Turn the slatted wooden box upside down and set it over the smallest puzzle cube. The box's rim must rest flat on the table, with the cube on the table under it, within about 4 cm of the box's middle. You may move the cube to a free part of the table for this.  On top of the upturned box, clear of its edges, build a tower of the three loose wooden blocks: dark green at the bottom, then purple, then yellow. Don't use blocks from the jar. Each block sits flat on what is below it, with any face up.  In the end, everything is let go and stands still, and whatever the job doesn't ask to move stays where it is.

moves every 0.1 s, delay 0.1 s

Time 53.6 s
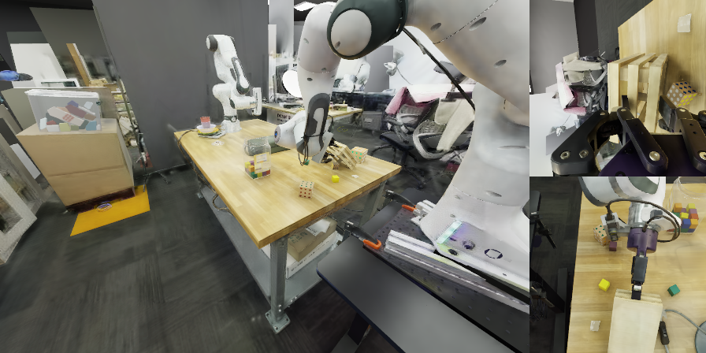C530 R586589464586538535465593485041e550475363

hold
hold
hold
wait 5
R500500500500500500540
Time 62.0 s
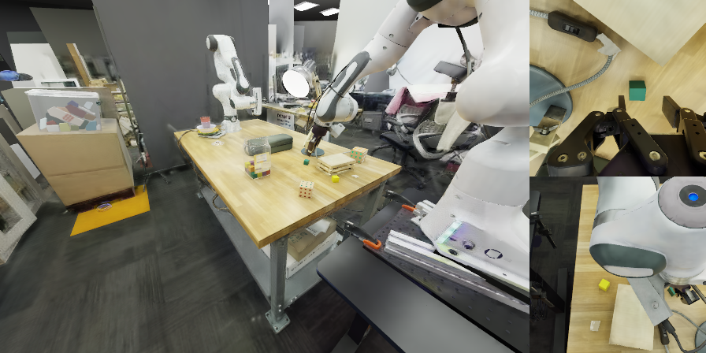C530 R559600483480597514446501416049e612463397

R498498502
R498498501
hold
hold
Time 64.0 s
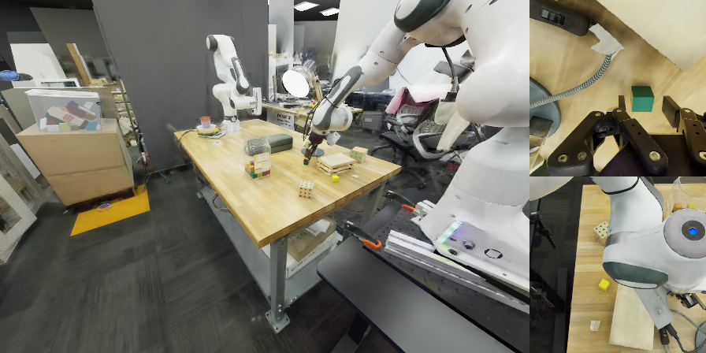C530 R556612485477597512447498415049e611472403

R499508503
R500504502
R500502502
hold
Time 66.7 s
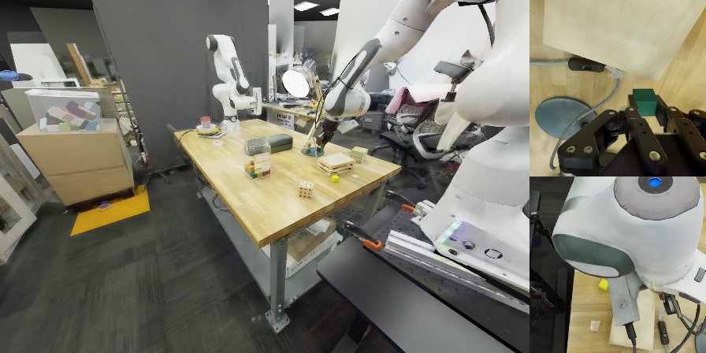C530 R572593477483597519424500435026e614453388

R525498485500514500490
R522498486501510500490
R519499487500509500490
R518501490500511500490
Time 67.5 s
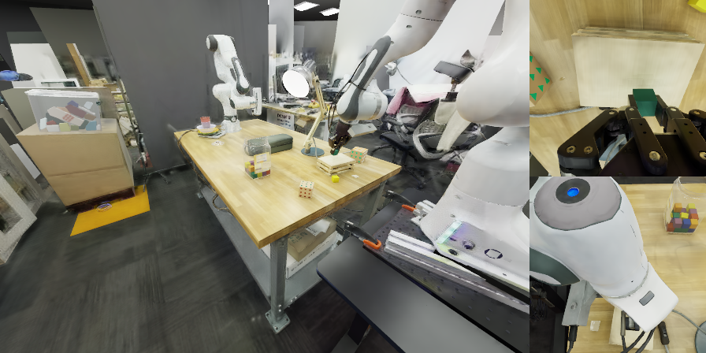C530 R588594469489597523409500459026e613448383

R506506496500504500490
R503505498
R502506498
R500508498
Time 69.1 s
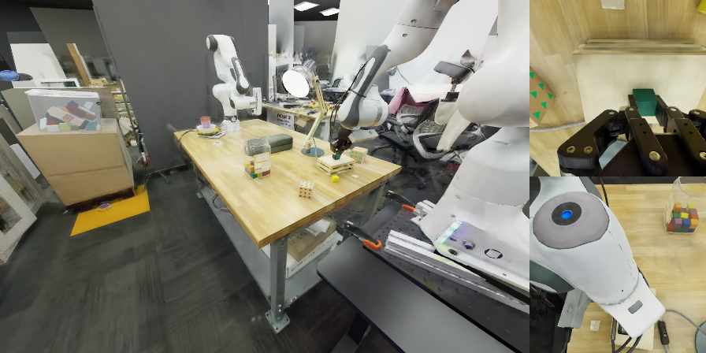C530 R589599468490597524407500462026e612451386

R500499500500500500518
R500497500500500500512
R500485499
R500473499
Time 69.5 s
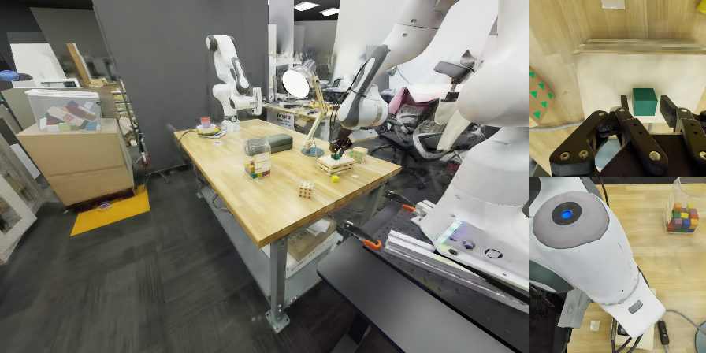C530 R589598469490597524407500462044e612450385

R486469486495499498500
R474473475491499496500
R466488473490499496500
R474500477491499495500
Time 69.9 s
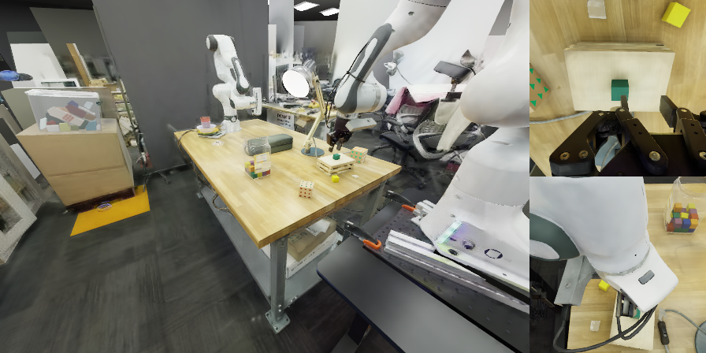C530 R581587462493599515408499461044e609443376

R480510480491499495500
R484506489495500497500
R482504487495500497500
R482507482493499496500
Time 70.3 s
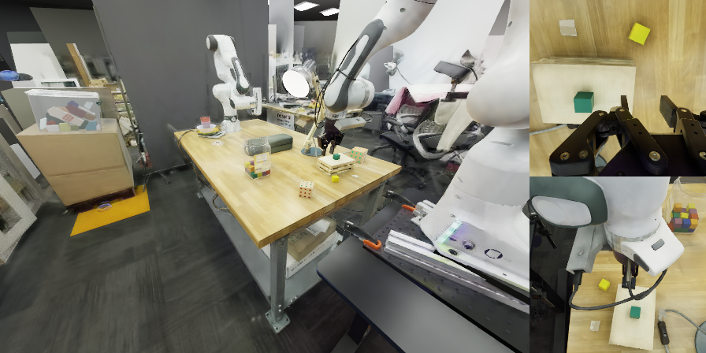C530 R572589454498600504409500460044e603443375

R473509478491499496500
R481505488494500497500
R485506488494500497500
R481507483493499496500
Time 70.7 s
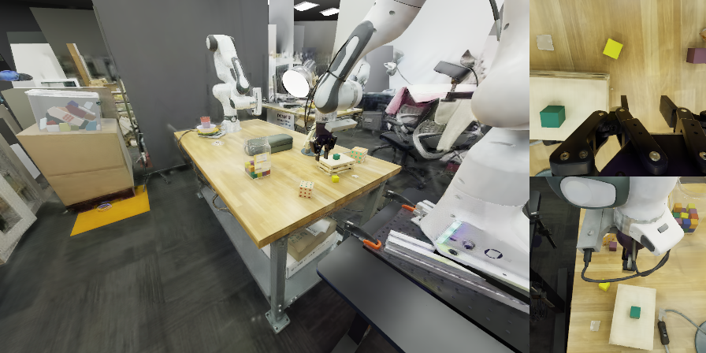C530 R564592446503600493409500458044e599445376

R471509477491499496500
R482505488495500497500
R487505490495500498500
R484506486494500497500
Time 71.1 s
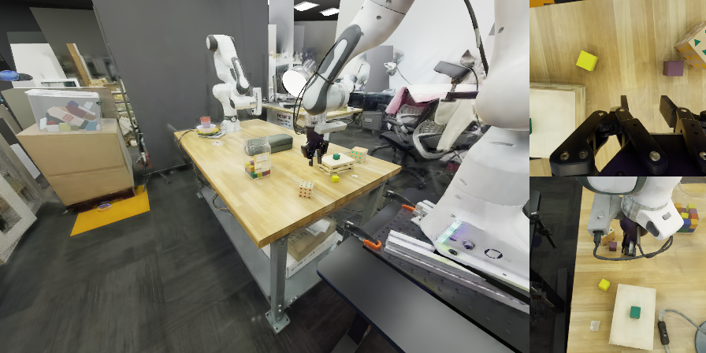C530 R555596439508598483410500457044e594448378

R478506484493499497500
R483504490495499497500
R491503492496500498500
R491503492497500499500
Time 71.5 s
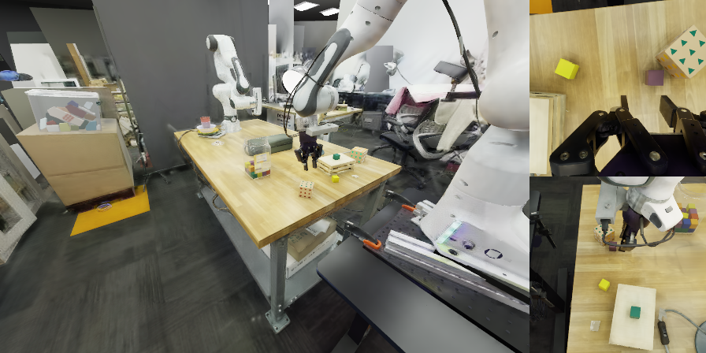C530 R548598433512596475410500456044e590451380

R490503493497500499500
R496501498
R497501499
R496501497499501499500
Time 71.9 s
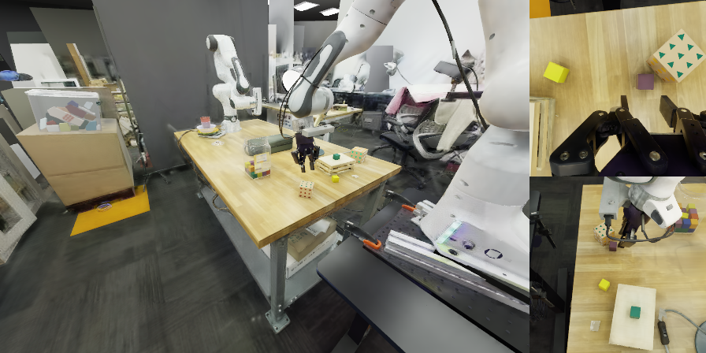C530 R545599431514595472410500456044e589453381

R494502495
R494502496498500499500
R495502496
R497501498498500499500
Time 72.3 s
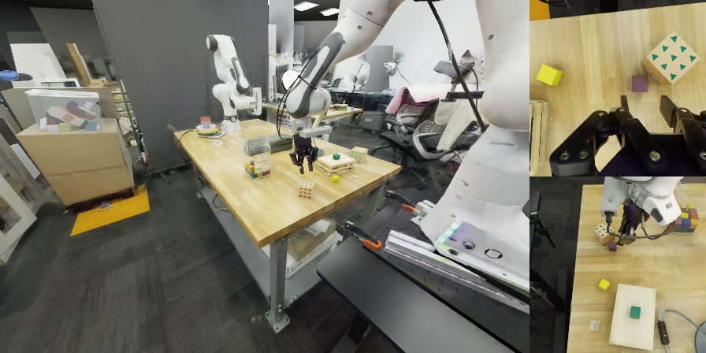C530 R543599429515594470410500456044e588453382

hold
hold
hold
hold
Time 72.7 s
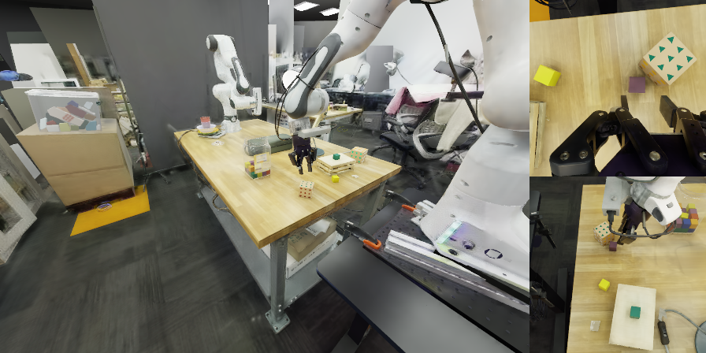C530 R542599428515594469410500456044e587454382

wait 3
R502507498501501500492
R503515495501503500492
R504520494500503500493
R504518496
R502509499
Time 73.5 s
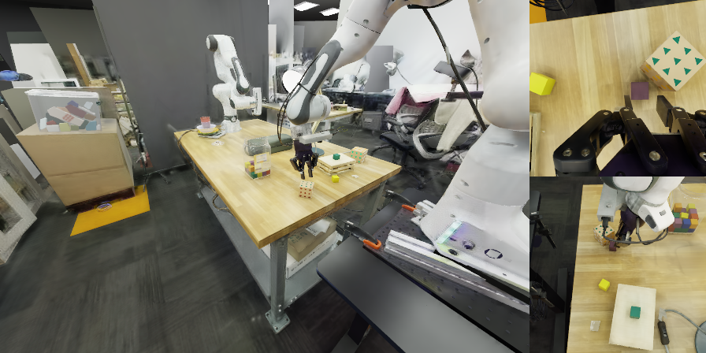C530 R544606426514594468409500459036e586456384

R501507498500501501500
R501508497
R502510497
R501507499
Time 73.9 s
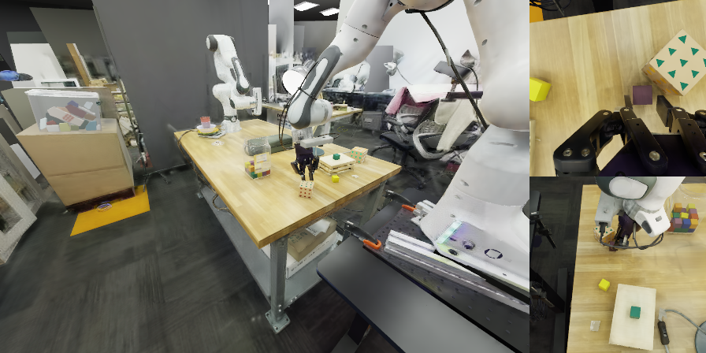C530 R545610425513594468408499460036e586458385

R501504500
R501505499
R501508498
R501509498
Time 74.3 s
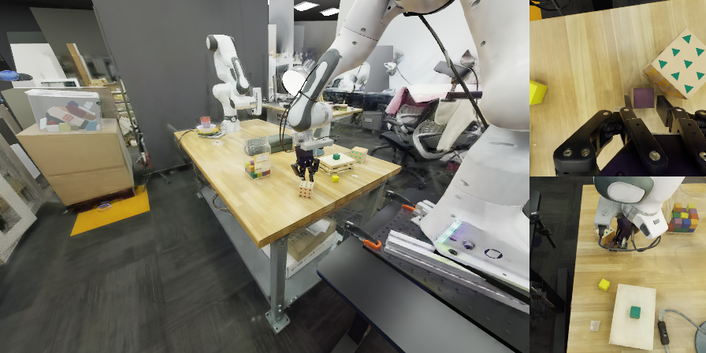C530 R545612424513594468408499460036e586459386

R501505500
R501502501
hold
hold
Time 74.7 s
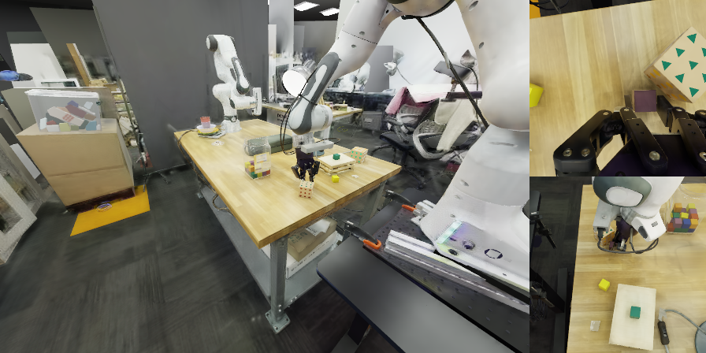C530 R545613424513594468408499460036e585460387

hold
R500500501501500499464
R500501500501500499464
R500500500500500500466
R500500500500500500474
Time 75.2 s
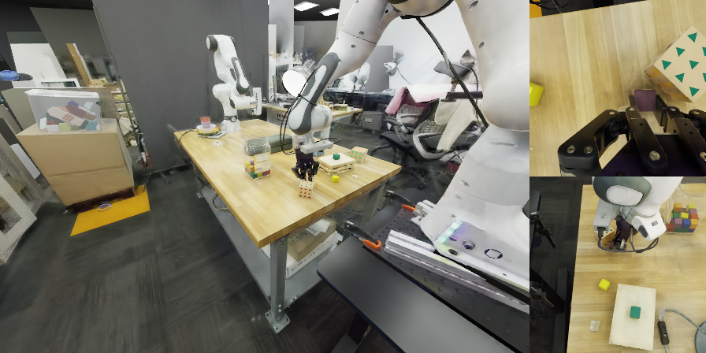C530 R545613424514594469408500460025e585460386

R500499500500500500474
R499499499500500500474
R501489501
R503478502
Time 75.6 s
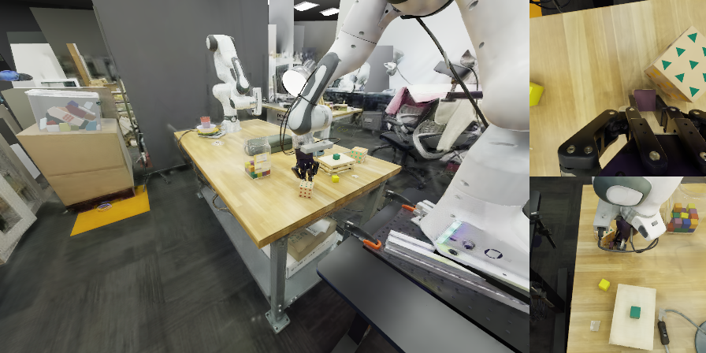C530 R545613424514594469408500460025e585459386

R514470512
R524470521
R529480526
R524487523
